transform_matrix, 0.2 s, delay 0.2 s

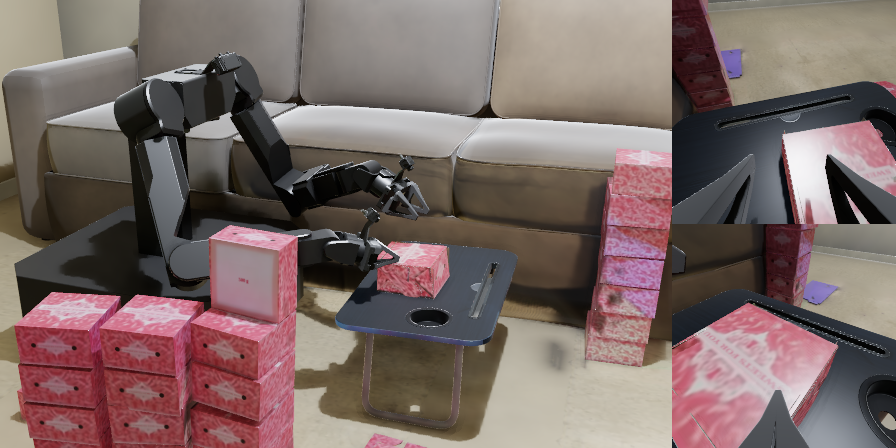R 547 -52 334, 78 55 -30, 58 -81 2, 0. L 568 86 406, 87 -22 -44, -24 -97 2, 55. Camera 992 -1665 1029, -32 88 -34, 94 34 0
right matrix: 0.232 0.583 0.778 0.547 0.193 -0.812 0.551 -0.052 0.954 0.022 -0.301 0.334; gripper: 0.000
left matrix: 0.430 -0.243 0.869 0.568 -0.094 -0.970 -0.225 0.086 0.898 0.016 -0.440 0.406; gripper: 0.055

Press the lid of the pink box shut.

right matrix: 0.236 0.577 0.782 0.548 0.196 -0.817 0.543 -0.053 0.952 0.025 -0.306 0.340
left matrix: 0.432 -0.243 0.869 0.568 -0.094 -0.970 -0.224 0.086 0.897 0.015 -0.442 0.406
